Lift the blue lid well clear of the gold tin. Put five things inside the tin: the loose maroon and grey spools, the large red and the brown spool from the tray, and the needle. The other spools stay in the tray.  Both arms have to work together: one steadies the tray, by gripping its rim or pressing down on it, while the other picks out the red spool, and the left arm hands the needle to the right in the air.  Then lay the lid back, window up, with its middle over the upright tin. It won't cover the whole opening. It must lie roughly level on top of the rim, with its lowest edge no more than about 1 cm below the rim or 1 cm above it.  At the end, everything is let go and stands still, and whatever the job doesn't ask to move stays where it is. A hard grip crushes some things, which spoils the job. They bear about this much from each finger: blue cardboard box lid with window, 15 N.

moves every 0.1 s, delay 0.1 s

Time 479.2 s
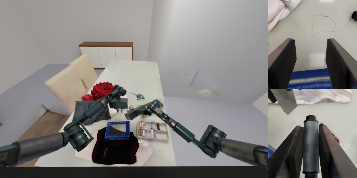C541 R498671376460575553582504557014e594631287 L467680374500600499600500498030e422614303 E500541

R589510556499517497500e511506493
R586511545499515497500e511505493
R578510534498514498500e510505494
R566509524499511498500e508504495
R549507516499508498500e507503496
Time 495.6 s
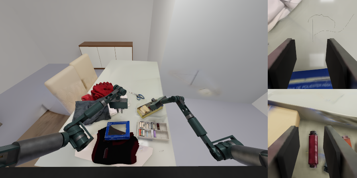C541 R541679396459579547575499566024e604633285 L467680374500600499600500498030e422614303 E500541

hold
L500506498500499500484
L501512497500499500484
L500514496500500500494
L500513497e485501504
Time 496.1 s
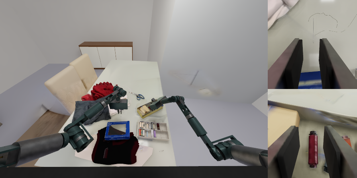C541 R541679396460579547575499566024e604633285 L467683373500600499600500498016e422615303 E500541

L500508498e483497508
L496507499
L499509499
L500509498
L500508498e490497505
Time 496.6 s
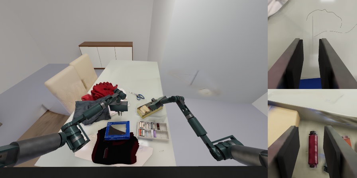C541 R541679396460579547575499566024e604633285 L467688372500600499600500498015e418615304 E500541

L500507498e489496506
L496507501
L499506500
L500503499
L500503499e493496505
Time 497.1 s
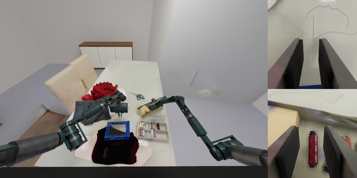C541 R541679396460579547575499566024e604633285 L467691372500600499600500499015e415614305 E500541

L500505500e492494506
L498505501
L499504500
L500503500
L500503500
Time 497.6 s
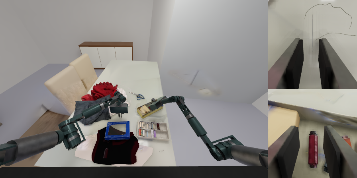C541 R541679396460579547575499566024e604633285 L467694372500600499600500499015e414613306 E500541

L500503500
Le495497504
L500502500e495496504
L499502501
L499502500
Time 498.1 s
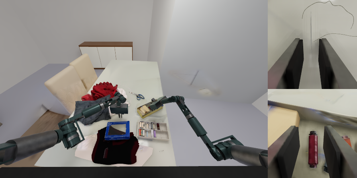C541 R541679396460579547575499566024e604633285 L467695371500600499600500498015e413612307 E500541

L500502500
L500502500
L500502500
L500502500
L500503500
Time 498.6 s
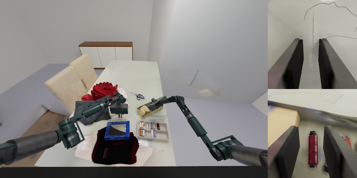C541 R541679396460579547575499566024e603633285 L467696372500600499600500499015e414612307 E500541

L500503500
L500502500
L500502500
hold
hold
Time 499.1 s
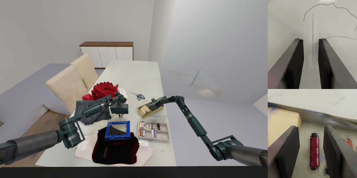C541 R541679396460579547575499566024e604633285 L468696372500600500600500498014e414612307 E500541

hold
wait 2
L500501499500500500486
L500501499500500500486
L496503500
hold
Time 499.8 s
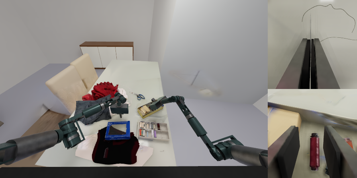C541 R541679396460579547575499566024e604633285 L468696372501600500600499498000e414612307 E500541

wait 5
L499494499
L500488499
L500487500
L500487500
L500487501
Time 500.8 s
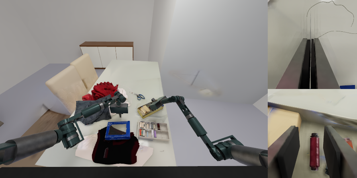C541 R541679396460579547575499566024e604633285 L467693371500600499600500498000e413612307 E500541

L500487501
L500493500
L501498501
hold
hold
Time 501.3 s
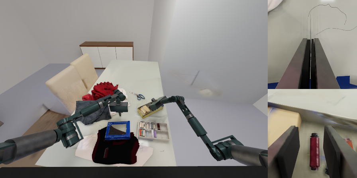C541 R541679396460579547575499566024e604633285 L467689372500600500600500498000e411612308 E500541

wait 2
L501499500500501499500e498501500
L503499501501505497500e494502499
L507498503503510495500e490504498
L509496504505515493500e486505498
L512494503506519491500e482507497
L513493502507521490500e479507496
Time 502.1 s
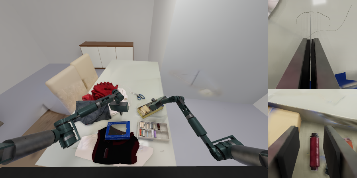C541 R541679396460579547575499566024e604633285 L472686373511599505597490476000e406614307 E500541

L516490499508524489500e476507495
L517487496510526489500e474507494
L517484494512527488500e472507493
L516482490513528489500e472506492
L516480487514527489500e473505492
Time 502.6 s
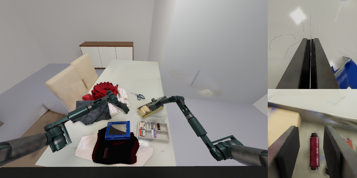C541 R541679396460579547575499566024e604633285 L481679372537592513570482430000e393617304 E500541

L516479484514525489500e474504492
L513479482513523491500e476503492
L512480481512521492500e479502493
L511481482512518492500e481501493
L507484484510514494500e484501494
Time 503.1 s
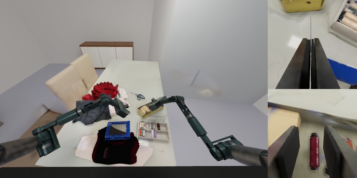C541 R541679396460579547575499566024e604633285 L489668364556581514535492407000e382618300 E500541

L505488487507510496500e489501496
L503493493504506497500e494500498
L500498497e497500499
hold
hold
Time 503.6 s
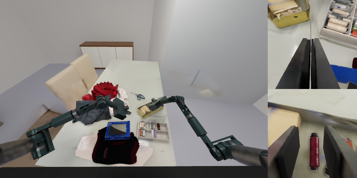C541 R541679396460579547575499566024e603633285 L491664360563577514523499403001e378619299 E500541

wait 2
R497500498499498500500e500499501
R487498493499493501500e499497504
R473493486499485501500e497495508
R463490478498479502500e495492512
R457485473498474503500e494489515
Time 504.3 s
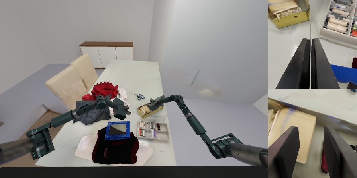C541 R534677392452579538564501577024e603631287 L491664360563577514522499403001e377619298 E500541

R455481468499470504500e493487517
R454475465501468506500e493486518
R458472464502468507500e493486517
R464470465503470508500e493486516
R471470468503473509500e494487514
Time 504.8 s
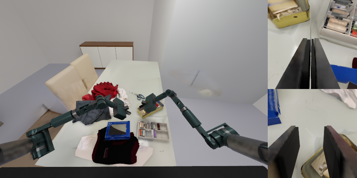C541 R511665374432573504511505599024e599625296 L491664360563577514522499403001e377619298 E500541

R478474473503477508500e495489512
R485479480503483507500e496491509
R491487489502491505500e499495504
R497496496501497502500e500498501
hold
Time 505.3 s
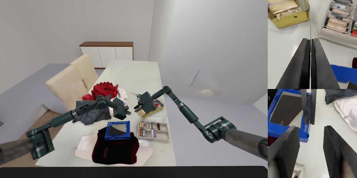C541 R502654363425564484479500598024e597621300 L491664360563577514522499403001e377619298 E500541

hold
hold
hold
R497501499500500499490
R495503498500500499490
R495504498
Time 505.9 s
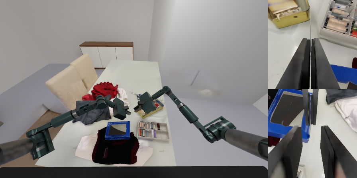C541 R501655362425565484479500598017e597621300 L491664360563577514522499403001e377619298 E500541

R496503498
R496503498
R496503499
R496503499
R497502499
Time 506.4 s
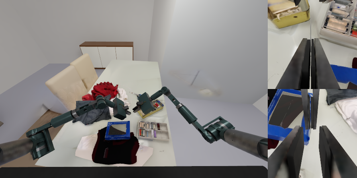C541 R499656362425565484479500598015e596621300 L491664360563577514522499403001e377619298 E500541

R497502499
R497502499
R498502499
R498501499
R498501499
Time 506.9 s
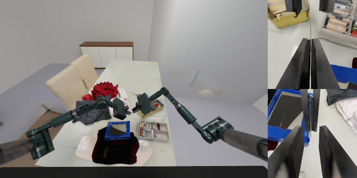C541 R498657361425565484479500598015e595621300 L491664360563577514522499403001e377619298 E500541

R498502500
R498502500
R498501499
R498501499
R498502500
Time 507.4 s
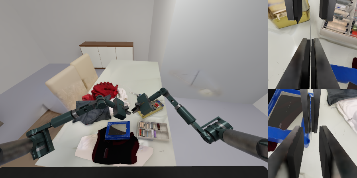C541 R497658361425565484479500598015e594621300 L491664360563577514522499403001e377619298 E500541

R498501500
R498501499
R498502499
hold
hold
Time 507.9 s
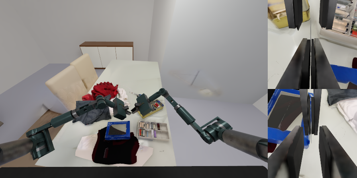C541 R496659361425565484479500598015e594621300 L491664360563577514522499403001e377619298 E500541

hold
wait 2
R500500500500500500485
R500500500500500500485
hold
hold
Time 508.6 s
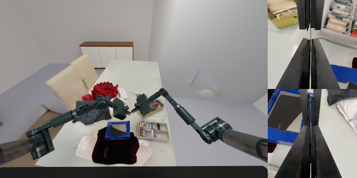C541 R496659361425565484479500598000e594621299 L491664360563577514522500402001e377619298 E500541

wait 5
L501500500500500500540
L500500501500500500540
L500500500500500500540
L500500500500500500520
L500500500500500500507
hold
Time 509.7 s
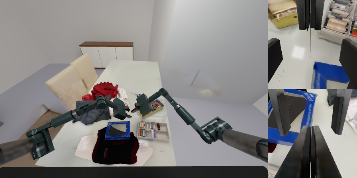C541 R496659361425565484479500598000e594621299 L491664360563576514522499402059e377619298 E500541

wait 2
R503495501 L497495499
R507490502 L494490499
R505492501 L495492500e505509493
R505492502 L495492499e507512491
R507490502 L495489497
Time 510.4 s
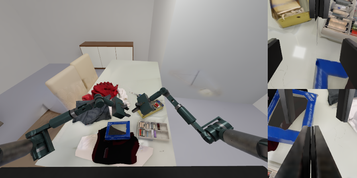C541 R498657361426565484479500598000e595621300 L489661359563576514522499403059e377620297 E500541

R505493502 L496493499
R502498501 L498498501
Le504504497
Le505504497
hold
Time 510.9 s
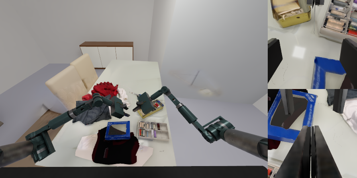C541 R499655361426565484479500598000e596621300 L487659359563576514523499403059e377622296 E500541

hold
hold
hold
R518513522500508500500e508503497
R567543568499528499500e528509490
R616566594499542497500e543512484
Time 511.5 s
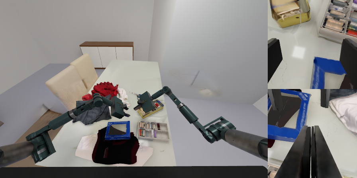C541 R510661375424565498497499600000e600621299 L487659359563576514523499403059e378622296 E500541

R581544553499525497500e529507488
R553526526500514498500e517504492
R528513516501508499500e508502496
R512506505500503499500
hold
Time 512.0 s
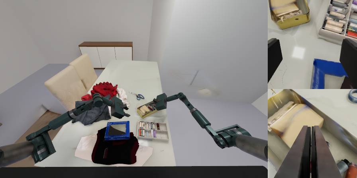C541 R539677393429568521528500596000e610624295 L487659359563576514522499403059e378622295 E500541

hold
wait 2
R500512501e496500501
R500536501e488501502
R499541499e486501502
R498521498e492501501
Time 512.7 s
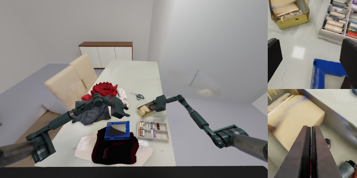C541 R539685393429568521527499596000e608625295 L487659359563576514522499403059e378622295 E500541

R499504499
hold
hold
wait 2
R500499500500500500514
R500500500500500500512
